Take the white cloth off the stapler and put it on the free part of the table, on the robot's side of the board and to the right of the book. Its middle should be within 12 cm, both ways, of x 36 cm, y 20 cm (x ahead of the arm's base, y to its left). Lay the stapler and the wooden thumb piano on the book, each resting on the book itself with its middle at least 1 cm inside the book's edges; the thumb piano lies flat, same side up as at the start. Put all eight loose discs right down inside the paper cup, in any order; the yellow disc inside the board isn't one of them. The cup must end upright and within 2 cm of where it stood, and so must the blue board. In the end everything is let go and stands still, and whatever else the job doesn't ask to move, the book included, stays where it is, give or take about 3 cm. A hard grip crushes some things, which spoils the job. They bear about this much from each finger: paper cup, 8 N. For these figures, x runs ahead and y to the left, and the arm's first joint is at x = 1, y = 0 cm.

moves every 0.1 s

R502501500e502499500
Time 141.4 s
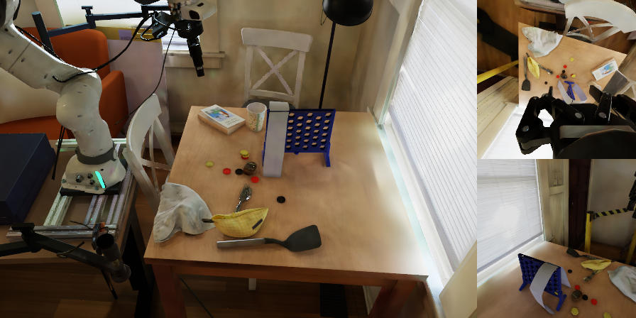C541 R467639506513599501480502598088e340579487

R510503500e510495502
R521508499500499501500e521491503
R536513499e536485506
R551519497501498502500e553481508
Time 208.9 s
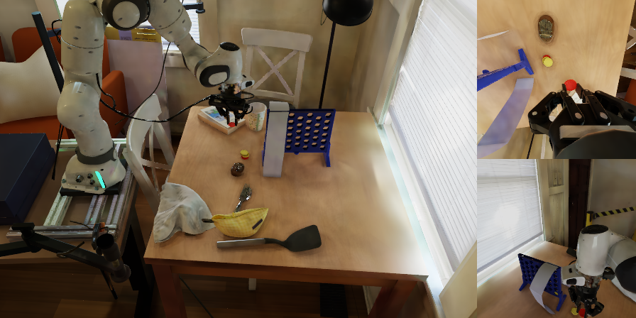C541 R491724560501600509403499525031e416584505

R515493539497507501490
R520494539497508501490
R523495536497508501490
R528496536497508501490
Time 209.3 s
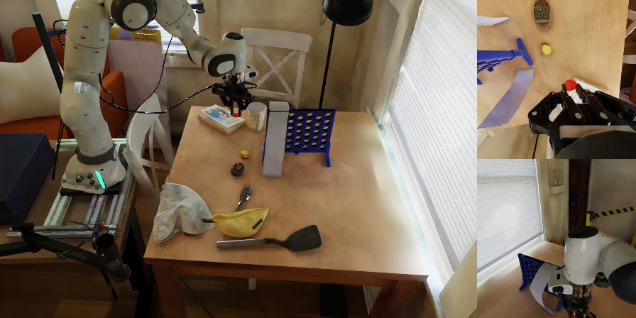C541 R495721571501600506405499532031e419586510

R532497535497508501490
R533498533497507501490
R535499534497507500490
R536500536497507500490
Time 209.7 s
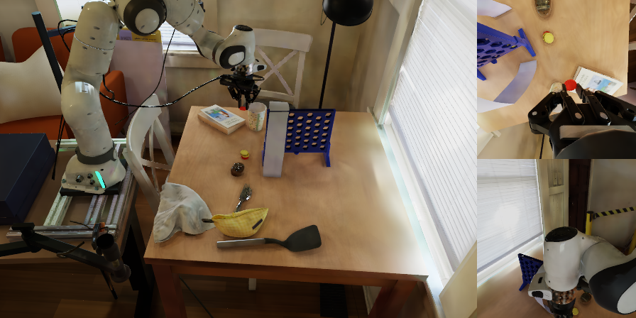C541 R503719581500600504408499538031e424592515

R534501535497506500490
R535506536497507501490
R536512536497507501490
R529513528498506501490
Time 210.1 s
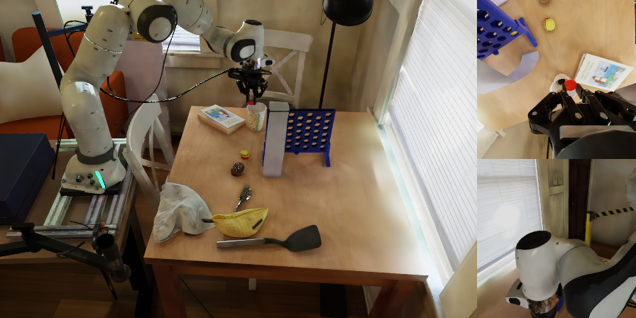C541 R512719590500600501410499544031e429600521

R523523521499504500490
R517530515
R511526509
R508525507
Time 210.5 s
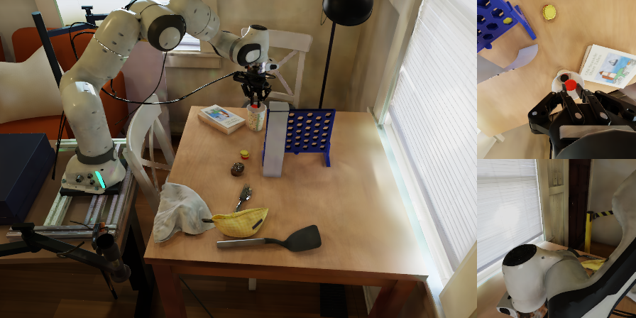C541 R515726594499600500411499546031e434607525

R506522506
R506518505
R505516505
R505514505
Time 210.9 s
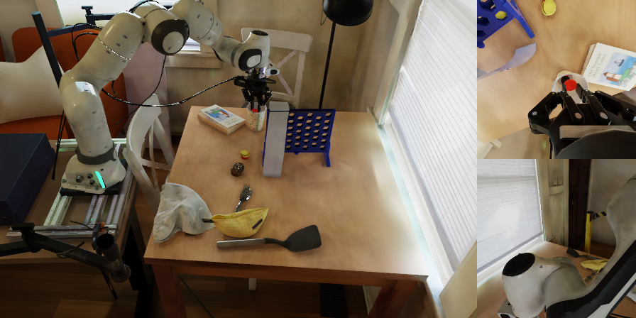C541 R516731594498600499411499546031e436610526

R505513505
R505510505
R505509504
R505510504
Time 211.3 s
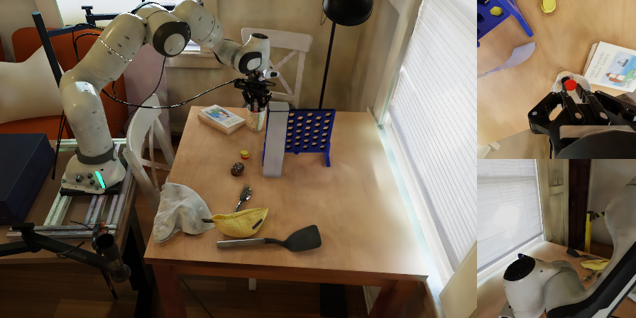C541 R516734594498600499411498546031e437612527

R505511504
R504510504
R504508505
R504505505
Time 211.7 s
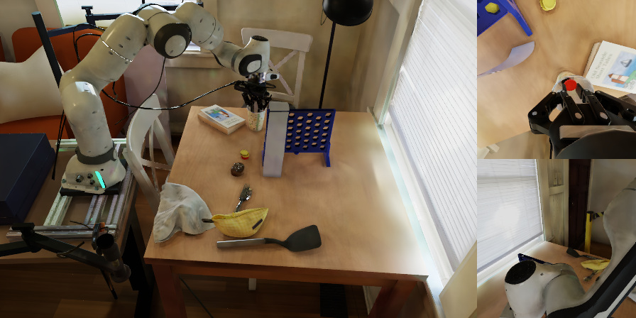C541 R516737594498600499411498546031e437613527

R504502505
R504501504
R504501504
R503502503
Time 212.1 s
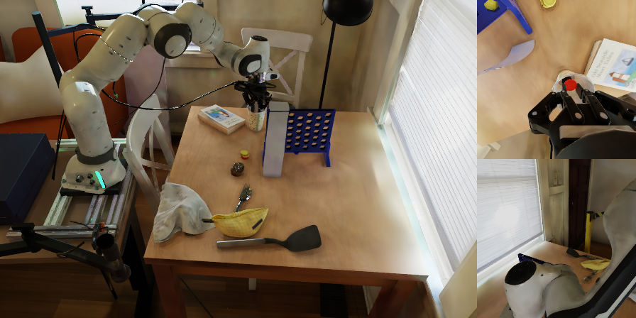C541 R517737595499600500411499546031e437614527

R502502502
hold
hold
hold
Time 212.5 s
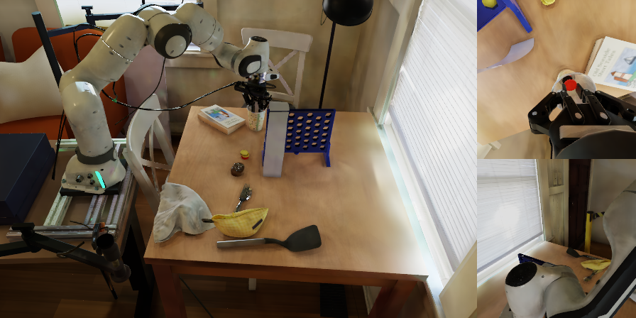C541 R517737595500600500411500547031e437614528

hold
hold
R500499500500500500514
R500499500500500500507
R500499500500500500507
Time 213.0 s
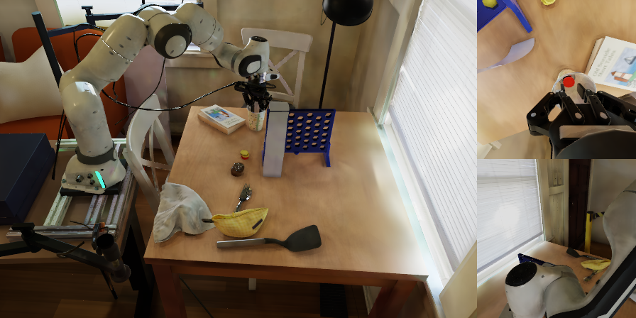C541 R517737595500600500412500547037e437614528

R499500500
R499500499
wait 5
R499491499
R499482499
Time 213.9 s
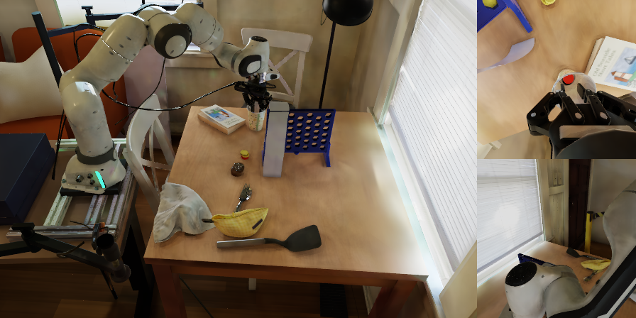C541 R517737595500600500411500547037e437614527

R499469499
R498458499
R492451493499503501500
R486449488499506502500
